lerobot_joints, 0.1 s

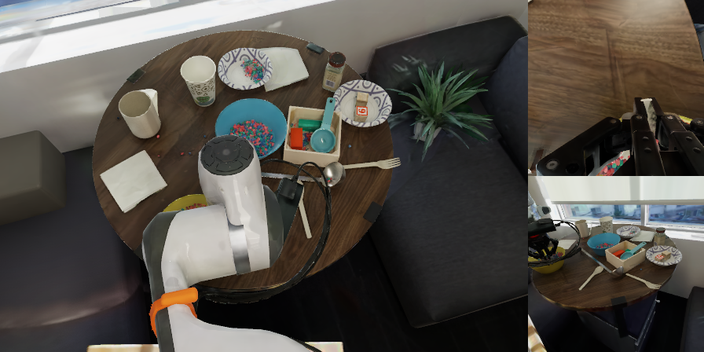R joints 21 -46 -36 -166 -30 124 -59, 302 -61 87, 0 0 -100, -94 34 0, 9. Camera 51 -113 861, 45 1 -89, 1 -100 0
{"j1.pos": 21.0, "j2.pos": -46.3, "j3.pos": -36.1, "j4.pos": -166.1, "j5.pos": -30.5, "j6.pos": 123.5, "j7.pos": -59.4, "grip.pos": 10}

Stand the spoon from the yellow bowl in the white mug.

{"j1.pos": 21.3, "j2.pos": -45.8, "j3.pos": -32.2, "j4.pos": -164.6, "j5.pos": -31.3, "j6.pos": 119.7, "j7.pos": -56.7, "grip.pos": 0}
